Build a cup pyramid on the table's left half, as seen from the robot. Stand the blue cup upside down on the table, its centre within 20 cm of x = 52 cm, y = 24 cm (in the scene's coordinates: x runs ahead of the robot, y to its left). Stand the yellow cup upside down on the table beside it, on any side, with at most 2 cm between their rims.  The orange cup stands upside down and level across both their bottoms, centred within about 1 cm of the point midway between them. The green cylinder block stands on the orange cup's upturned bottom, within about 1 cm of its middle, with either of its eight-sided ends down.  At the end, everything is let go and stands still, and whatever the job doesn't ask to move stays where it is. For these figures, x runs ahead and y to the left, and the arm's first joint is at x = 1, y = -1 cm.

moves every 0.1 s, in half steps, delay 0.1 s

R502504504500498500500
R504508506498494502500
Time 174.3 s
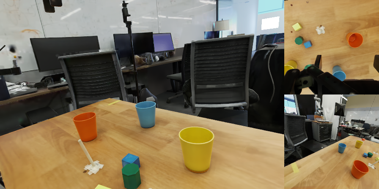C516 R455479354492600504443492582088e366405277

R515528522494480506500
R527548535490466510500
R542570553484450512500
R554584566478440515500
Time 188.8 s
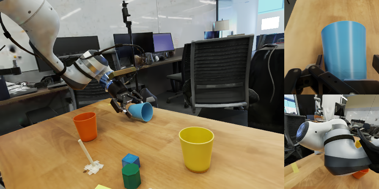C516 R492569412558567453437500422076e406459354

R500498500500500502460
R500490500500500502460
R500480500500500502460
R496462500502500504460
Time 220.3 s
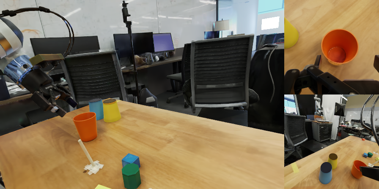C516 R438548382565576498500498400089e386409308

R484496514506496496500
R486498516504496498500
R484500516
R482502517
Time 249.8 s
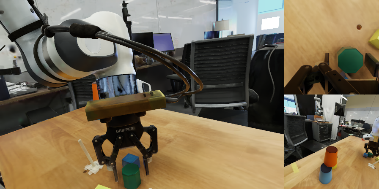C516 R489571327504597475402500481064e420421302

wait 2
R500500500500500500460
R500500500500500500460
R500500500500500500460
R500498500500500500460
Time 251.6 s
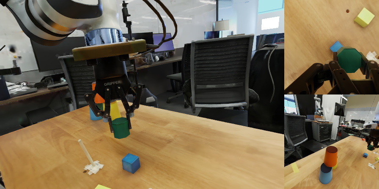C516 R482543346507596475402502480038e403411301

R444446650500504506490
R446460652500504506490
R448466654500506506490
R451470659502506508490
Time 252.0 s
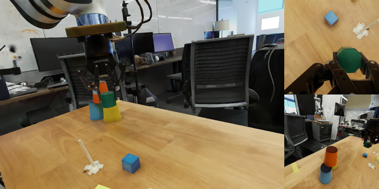C516 R473534367509596474402503479038e399411305

R451472661502506510490
R453472663500506510490
R453474665500506510490
R451474667500506510490
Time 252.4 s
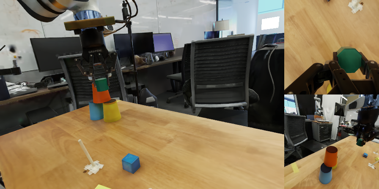C516 R465527388509596475402504479038e400414312

R451474669500506510490
R451476667500506510490
R455478661500506510490
R458480655500504510490
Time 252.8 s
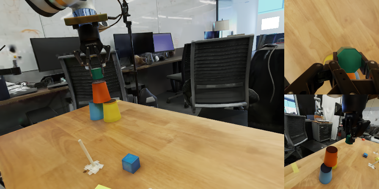C516 R456520411509597476402503479038e403420322

R472498623498504510490
R483516595498504508490
R498542558498506506490
R505560534498506506490
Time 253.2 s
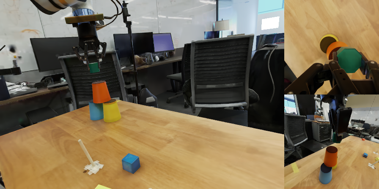C516 R451519425507597476402502479038e405427331

R509562518496504506490
R508558516498504504490
R508544516
R507532518
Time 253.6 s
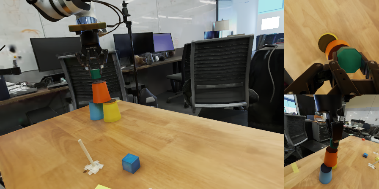C516 R451525425506596474402500480038e407430333

R507522518
R507518518
R507516518
R507516518
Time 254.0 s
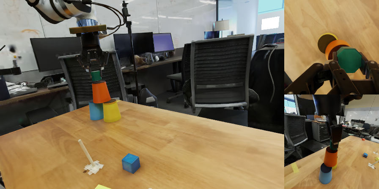C516 R451527426505596474402500480038e408431334

R506516516
R504512512
R502508508
R500502504
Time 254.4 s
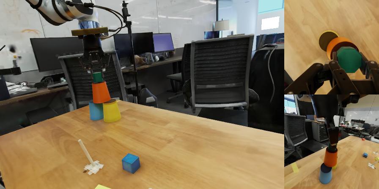C516 R452529427505597475402500481038e408432335

hold
R498496498
R498496498
R498498496
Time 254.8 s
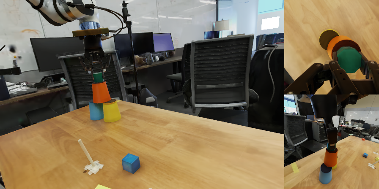C516 R452529428504597475402500481038e409433336

R498498496
R498498494
R500498494
R500498494
R500498494
R500498494
R500498494
R500498494
R498498494
R498498496
R496498496
R498498496
R498498496
R498498496
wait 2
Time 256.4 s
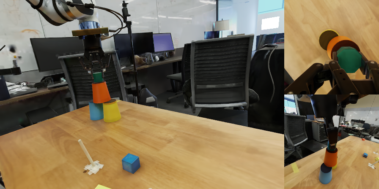C516 R452529428505597475402500481038e409433335

hold
hold
hold
R500500500500500502540
R500500500500500502540
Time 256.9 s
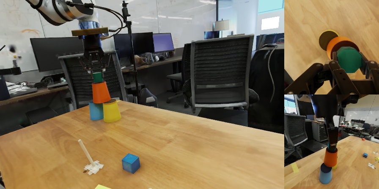C516 R452529428505597475402500481038e409432335

R500496502500500502540
R500492502500500500540
R498472508500500500533
R496452512500500500523
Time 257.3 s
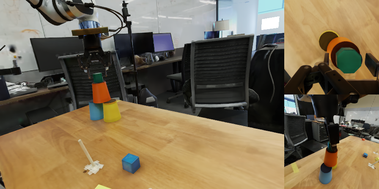C516 R452528427505597475402500481074e408432335

R497430518500500502514
R497414524502498502505
R497416528
R497422528
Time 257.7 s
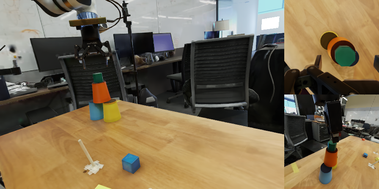C516 R452516428505597474402501482089e407431334

R495446524
R495468522
R497488518
R496500516500496506500
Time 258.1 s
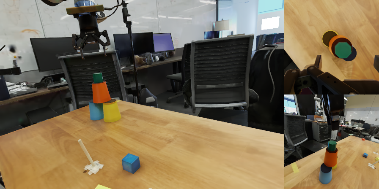C516 R452509429506597475402502482089e406430335

R496504516500496506500
R496506516500496506500
R497508518500496506500
R499508518500496506500
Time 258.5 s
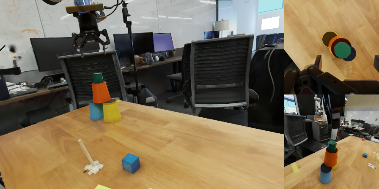C516 R452508429506596474402501482089e406431335

R498508516
R500506512
R502504508
hold
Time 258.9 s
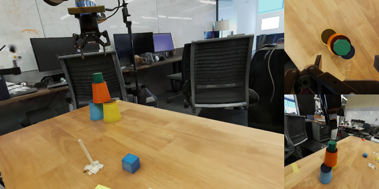C516 R451509431504597474402499481089e407433337

hold
hold
R498498496
R498498496
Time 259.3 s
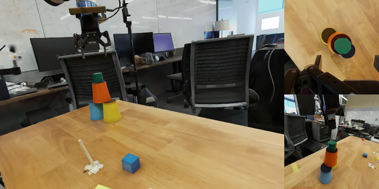C516 R451510432504597474402499480089e407433337

R498500496
R500500496
R500500496
R500500496
R500500496
R498500496
R498500496
R498500496
R498498496
R500498496
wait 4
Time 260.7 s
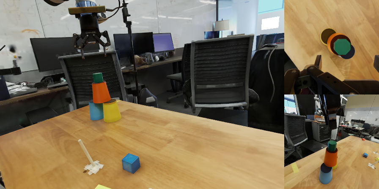C516 R451509431504597474402499480089e407433337

hold
hold
hold
hold
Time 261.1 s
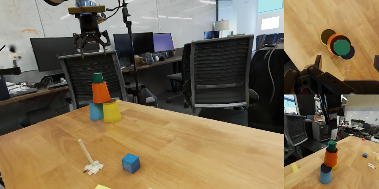C516 R451509431504596474402499480089e407433337

hold
hold
hold
hold
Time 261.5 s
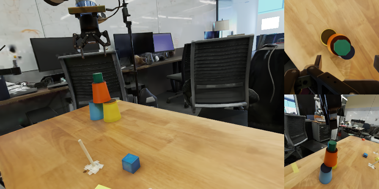C516 R451509431504596474402499481089e407433337

hold
R500502504
R500502504
hold
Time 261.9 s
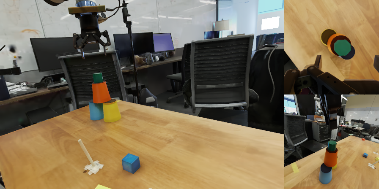C516 R451509431504597474402499481089e407433337

done
